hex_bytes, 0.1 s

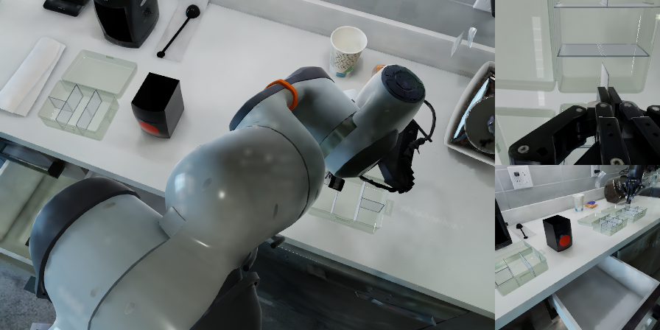R 176 852 409, -12 99 7, -33 2 -94, 1. Camera 962, 0 89 45, 100 0 0

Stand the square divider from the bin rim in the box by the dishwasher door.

800800800800800800FF4
